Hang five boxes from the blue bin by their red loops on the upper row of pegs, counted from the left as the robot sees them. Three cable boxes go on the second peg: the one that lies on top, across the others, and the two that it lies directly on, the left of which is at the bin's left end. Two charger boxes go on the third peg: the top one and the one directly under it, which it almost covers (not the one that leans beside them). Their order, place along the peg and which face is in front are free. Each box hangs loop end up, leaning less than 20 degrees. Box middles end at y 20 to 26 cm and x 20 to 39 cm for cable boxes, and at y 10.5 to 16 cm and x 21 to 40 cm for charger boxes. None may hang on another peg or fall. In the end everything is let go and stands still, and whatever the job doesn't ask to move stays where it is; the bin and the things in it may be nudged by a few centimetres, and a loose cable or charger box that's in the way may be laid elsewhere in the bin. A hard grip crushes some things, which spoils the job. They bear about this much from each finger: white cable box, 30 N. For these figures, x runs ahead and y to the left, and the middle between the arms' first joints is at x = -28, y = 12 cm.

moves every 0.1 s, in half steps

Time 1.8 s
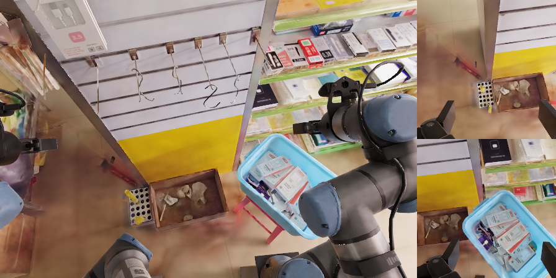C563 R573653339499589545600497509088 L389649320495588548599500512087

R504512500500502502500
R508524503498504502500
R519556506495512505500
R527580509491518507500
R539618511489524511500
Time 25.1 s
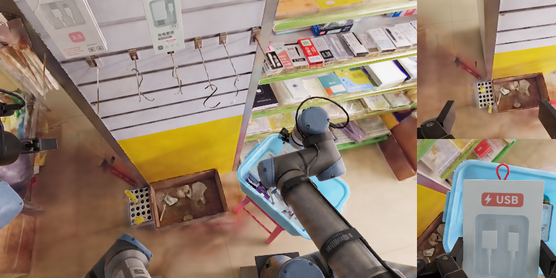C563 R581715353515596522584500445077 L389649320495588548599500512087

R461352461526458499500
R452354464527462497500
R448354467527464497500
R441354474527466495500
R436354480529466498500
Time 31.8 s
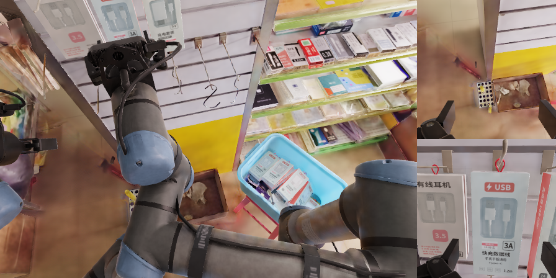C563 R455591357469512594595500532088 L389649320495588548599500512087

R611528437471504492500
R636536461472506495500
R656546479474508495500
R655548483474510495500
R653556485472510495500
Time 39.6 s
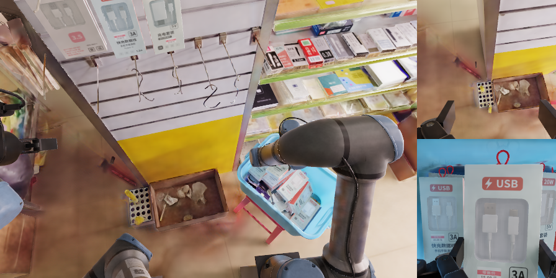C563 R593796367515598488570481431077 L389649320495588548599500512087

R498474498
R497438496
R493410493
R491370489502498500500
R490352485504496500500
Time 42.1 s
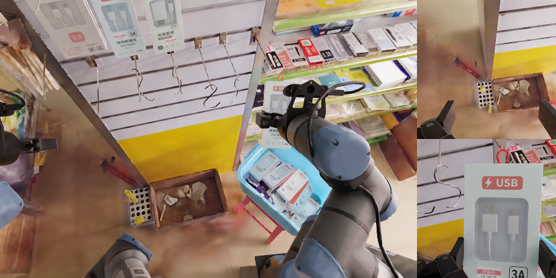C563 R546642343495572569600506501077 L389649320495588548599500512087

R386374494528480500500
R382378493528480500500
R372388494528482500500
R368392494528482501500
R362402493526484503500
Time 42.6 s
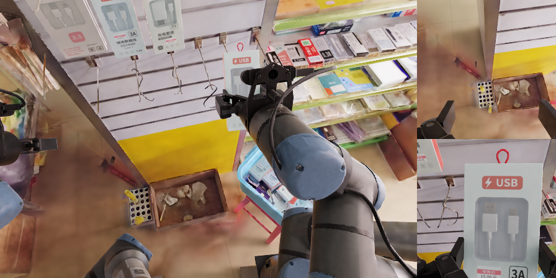C563 R515613341481553583598504519077 L389649320495588548599500512087

R358408490526486503500
R352418490526486505500
R350424489526488505500
R346432489523488507500
R344436489521490507500
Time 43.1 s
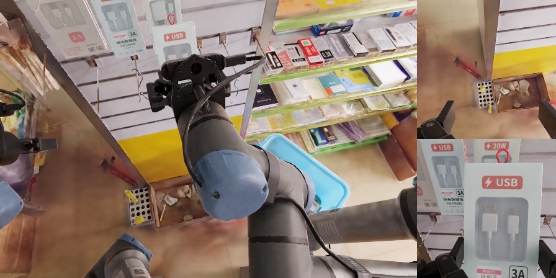C563 R482595338471536589595504530077 L389649320495588548599500512087

R362448491517490506500
R382456493516492504500
R422472494512494503500
R446480495508496501500
R476492499
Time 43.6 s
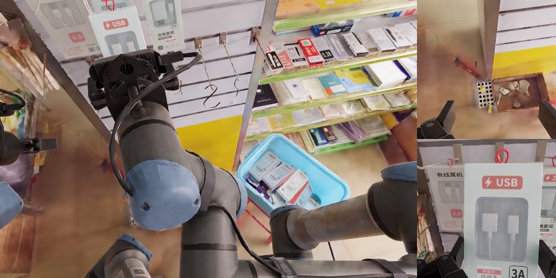C563 R462588337465526590593504535077 L389649320495588548599500512087

R488496500
hold
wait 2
R497500510
R494502517
R493504527
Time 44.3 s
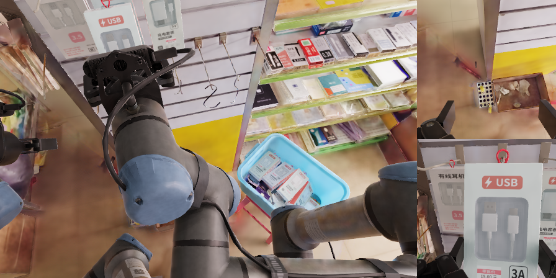C563 R460587339465526590593503536077 L389649320495588548599500512087

R490506529
R490506531502500502500
R490508529506500503500
R492510529510500503500
R493516527512500501500
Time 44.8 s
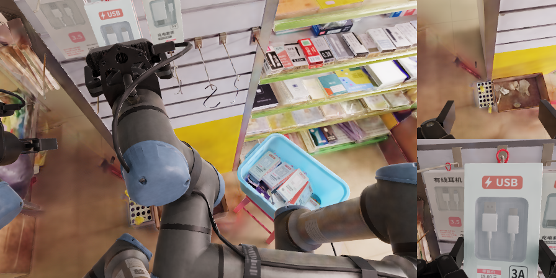C563 R458588345464522591593504536077 L389649320495588548599500512087

R490514531514500504500
R490514535516500504500
R486512545518500504500
R486512551522500505500
R483512552522500505500
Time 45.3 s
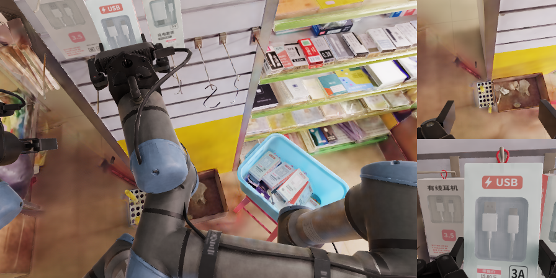C563 R455591353463509593593503536077 L389649320495588548599500512087

R483514552522500505500
R487514543514500504500
R490510533508502503500
R496506516
R497502508
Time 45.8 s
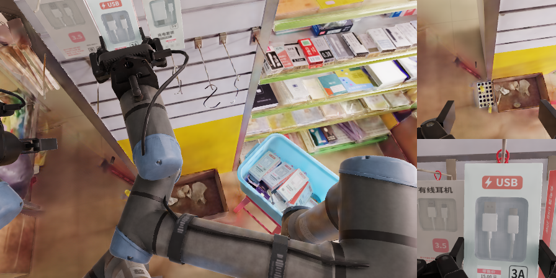C563 R452593362464499593593502536077 L389649320495588548599500512087

hold
hold
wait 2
R500502500500500500511
R502502498500500500511
R502500498500500500511
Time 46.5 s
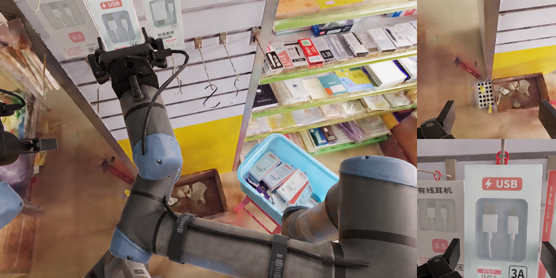C563 R453593362464499593593502536086 L389649320495588548599500512087

hold
hold
hold
hold
R504502486494500497500
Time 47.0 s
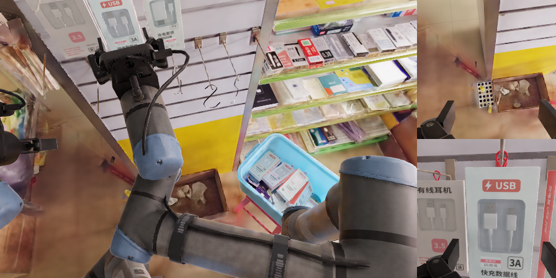C563 R453593362464499593593502536088 L389649320495588548599500512087

R509504475491498495500
R531510447477500489500
R551514430468500486500
R599522436464506485500
R630530456467508490500
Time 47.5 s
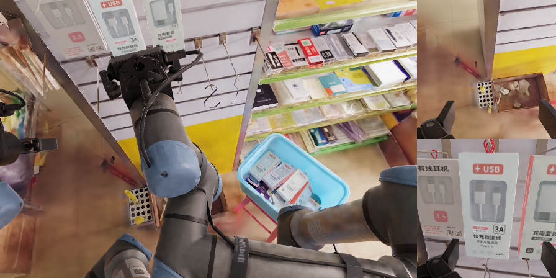C563 R461596351465519592593500535088 L389649320495588548599500512087

R654540475471512492500
R656542477472512495500
R658552481472512495500
R657558483472514495500
R655570487470514496500
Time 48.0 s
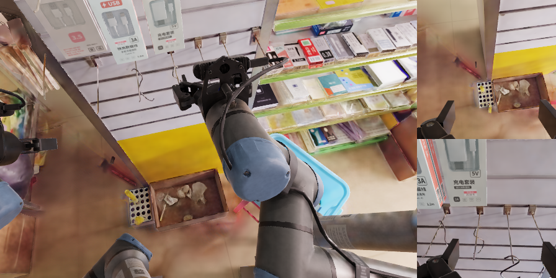C563 R500607345477543587597502525088 L389649320495588548599500512087

R651578489470516496500
R644590490468516498500
R638596489468518498500
R632608494470520500500
R626614496470520500500
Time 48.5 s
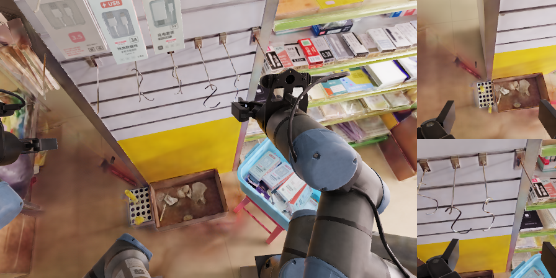C563 R530625343487561578599505512088 L389649320495588548599500512087

R615624498469522502500
R611626498469522502500
R601636501469522504500
R596640502469522504500
R590646503471522504500
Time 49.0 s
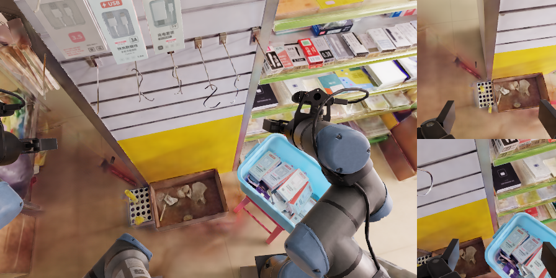C563 R554655343498578562600508494088 L389649320495588548599500512087

R588646505473522505500
R584646504475522507500
R584646506475524507500
R582648504477524509500
R582650506477522509500
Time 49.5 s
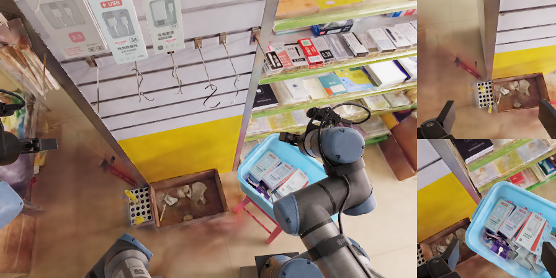C563 R575691344503590544596510472088 L389649320495588548599500512087

R578652506479522509500
R576652505481522510500
R572652505485524510500
R572652507486524512500
R567654508488524513500
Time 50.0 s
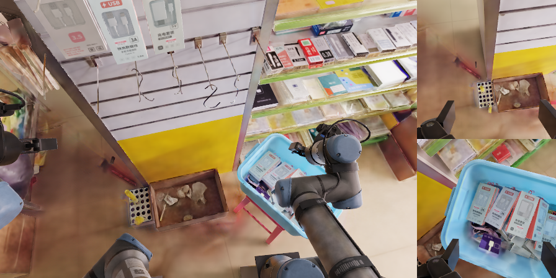C563 R592725346502595532588513454088 L389649320495588548599500512087

R565654508490524513500
R564658506492524513500
R564656506492524513500
R560660505492522513500
R555658509494522513500
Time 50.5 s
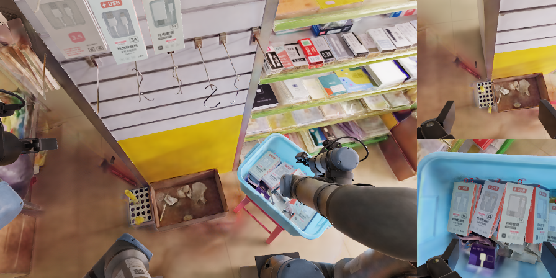C563 R606760348498597526577518439088 L389649320495588548599500512087

R545656508495518511500
R539656507495516509500
R528652503495510505500
R524648503497510506500
R512632500500506504500
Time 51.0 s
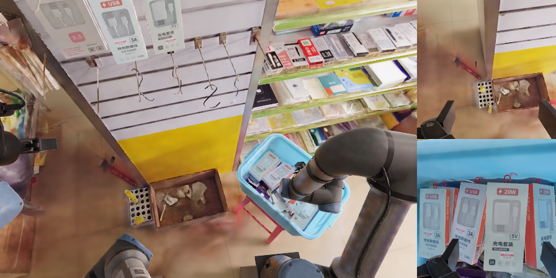C563 R614794350495597524569521431088 L389649320495588548599500512087

R508620499
R502584498
R502558500
R500524500
R500512500
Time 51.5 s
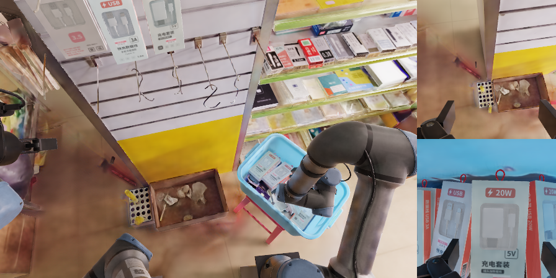C563 R614809350494597524568521430088 L389649320495588548599500512087

hold
hold
R500510500
R500520502
R499536508498500500500
R499546512
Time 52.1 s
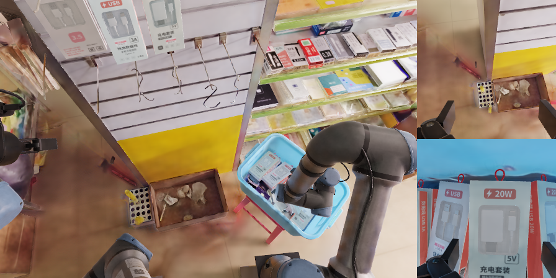C563 R614812350494597524568521430088 L389649320495588548599500512087

R499550512
R499546508
R497536508
R497528506
R498516504498500500487
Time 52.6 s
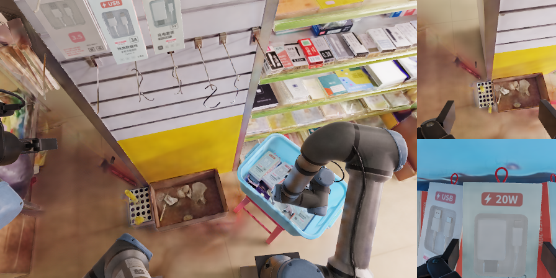C563 R614822353494597523568521430088 L389649320495588548599500512087

R500508502498500500487
R500502500500500500487
hold
R500500500500500500500
R500500500
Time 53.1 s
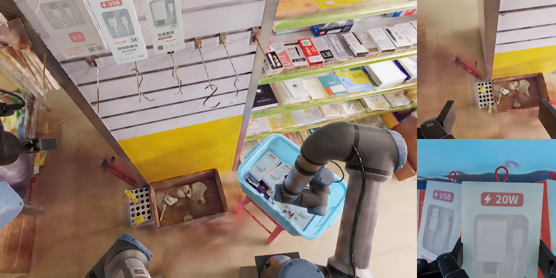C563 R614822352494597522568520430075 L389649320495588548599500512087

hold
hold
hold
hold
R500486498
R501472494
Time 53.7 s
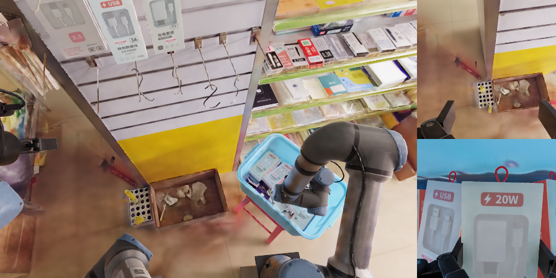C563 R614822352494597522568520430075 L389649320495588548599500512087

R501436494
R503412494
R502390500
R502390500
R500414502
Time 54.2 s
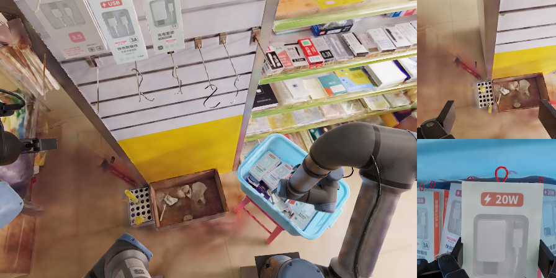C563 R614800351494597522568520430075 L389649320495588548599500512087

R500442502
R500476500
R500490500
hold
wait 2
R498488498
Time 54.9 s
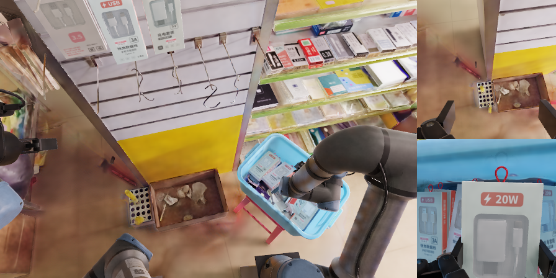C563 R614795351494597522568520430075 L389649320495588548599500512087

R498476498
R495442495
R493418495
R487380492
R485360492500498498500
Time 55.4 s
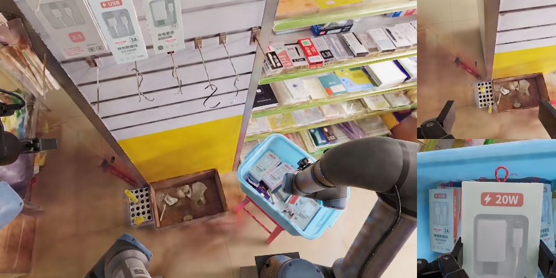C563 R612778350494597522568520430075 L389649320495588548599500512087

R473346491503490494500
R463346489505486493500
R449350490505478489500
R443352491506476487500
R436354492508472485500
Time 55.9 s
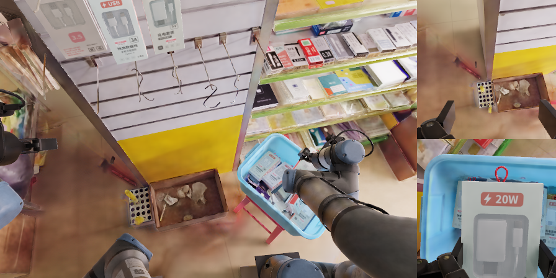C563 R603744348498597525579517440075 L389649320495588548599500512087

R435354490510474485500
R433356492512474485500
R433356492512474485500
R430356495514476488500
R428354495516476488500
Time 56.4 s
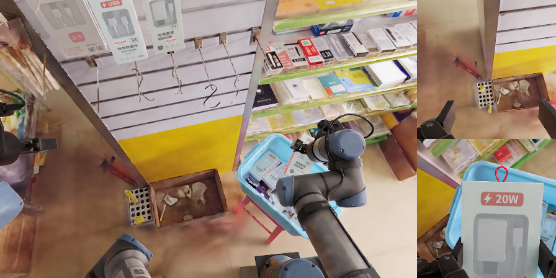C563 R587711345503594533590512459075 L389649320495588548599500512087

R426356497517476490500
R426356495519476490500
R422358494521476491500
R420358496521476491500
R418358498523476491500
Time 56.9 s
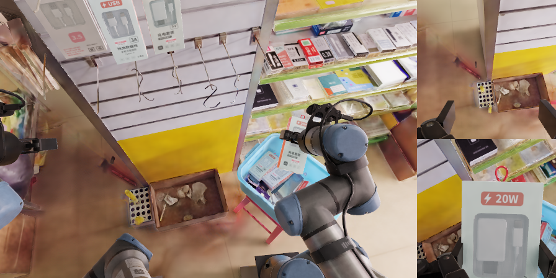C563 R572682344502588547597510477075 L389649320495588548599500512087

R418358498525478493500
R416360496527478493500
R416362496527478495500
R412364497529478496500
R409366499531480498500
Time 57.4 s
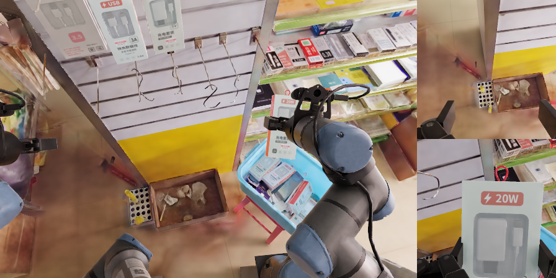C563 R553651343497577564600507496075 L389649320495588548599500512087

R403368500531480498500
R401370502532480498500
R393374503532482500500
R391378504534482500500
R386382506534484502500
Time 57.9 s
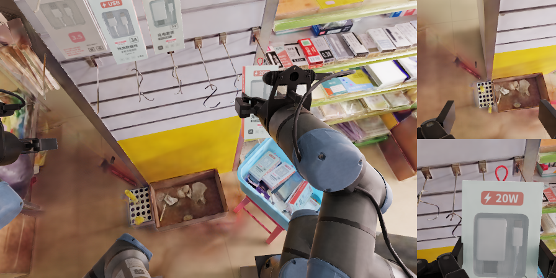C563 R530622344487559580599506512075 L389649320495588548599500512087

R382386505534484502500
R378392509536486504500
R374394508536486504500
R371402512538488505500
R371404512535488506500
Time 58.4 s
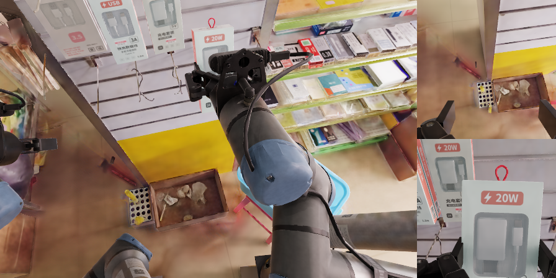C563 R499596346475531592597503526075 L389649320495588548599500512087

R386424512532490506500
R402436510528492505500
R433460506518496504500
R455472504512498503500
R482488502
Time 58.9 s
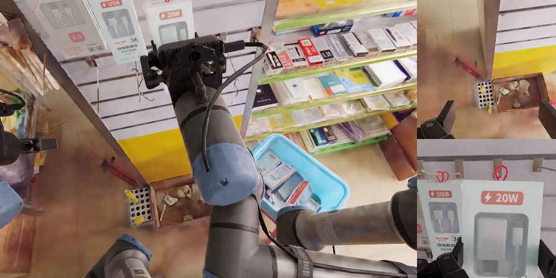C563 R483585348470515594595502530075 L389649320495588548599500512087

R490494501
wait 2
R495500507
R492500517
R491504527
R492504531502498500500
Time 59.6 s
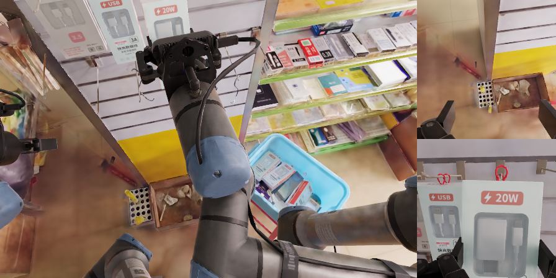C563 R480585351469514594595502531075 L389649320495588548599500512087

R492508531504498500500
R492508531508498501500
R492512531512500501500
R490514531514500502500
R489512541522500505500
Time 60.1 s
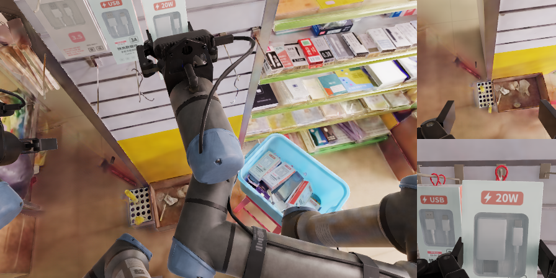C563 R479586358468506595595501532075 L389649320495588548599500512087

R486510549527500507500
R488512547524502505500
R490512535512502501500
R496508518
R499502508
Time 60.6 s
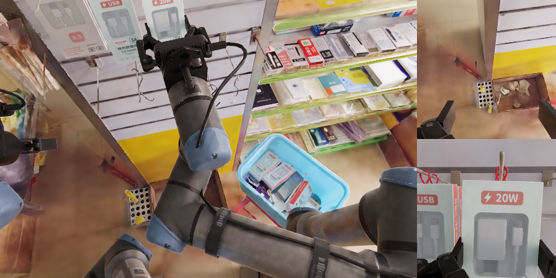C563 R477588366469494595595500531075 L389649320495588548599500512087

hold
hold
R500500500500500500513
R500500498500500500513
R500500498500500500513
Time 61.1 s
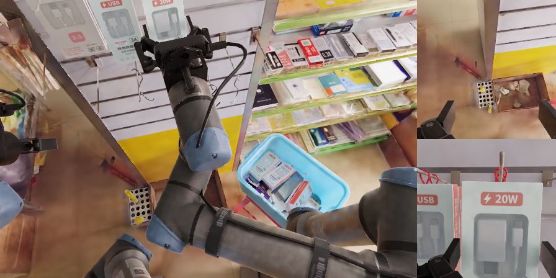C563 R477588366469494595595500531087 L389649320495588548599500512087

hold
hold
hold
hold
R506502487494500497500
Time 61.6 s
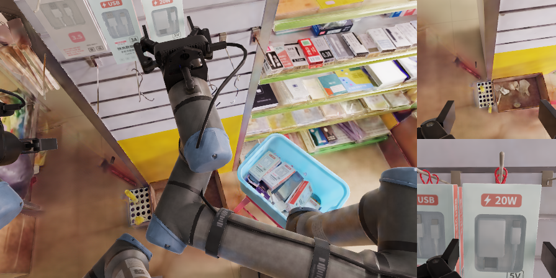C563 R477588366469494595595500531088 L389649320495588548599500512087

R509502475486500496500
R527510445471500492500
R539514428459500489500
R535512442469500490500
R564526458471504492500
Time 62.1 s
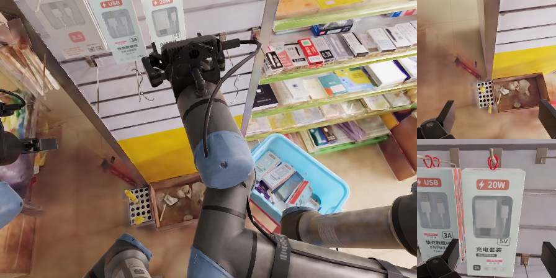C563 R483591354469517594595500531088 L389649320495588548599500512087

R597546462469508492500
R638570459459512493500
R641580467461512493500
R640592475462514495500
R636598477464516496500
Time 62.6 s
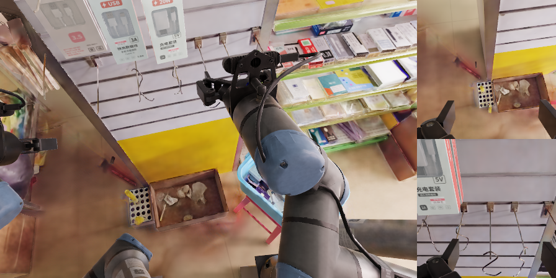C563 R512608347479545587598502522088 L389649320495588548599500512087

R629606482464518498460
R625612485464518500460
R620620489466518500460
R614624490468520502460
R608630493468520502467
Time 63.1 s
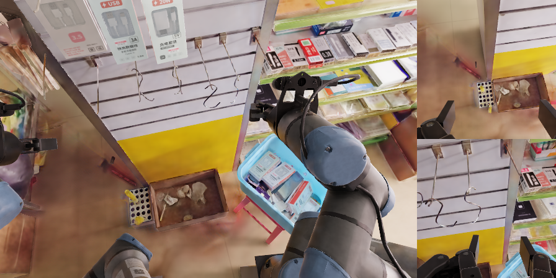C563 R537631344490565575600505508047 L389649320495588548599500512087

R601632497467522504477
R597638500469522504487
R590642503469522504500
R588646505471522504500
R584646508471522502500
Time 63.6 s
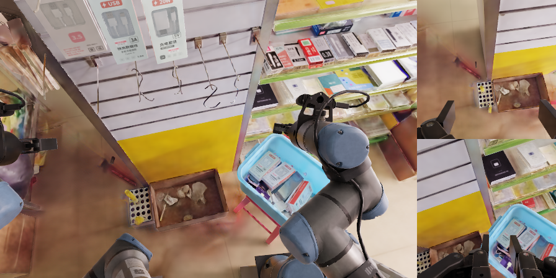C563 R561666344500583556599509487025 L389649320495588548599500512087

R579648512475524503500
R575650515475524503500
R568652521477524503500
R564652524479524503500
R557656529484526502500
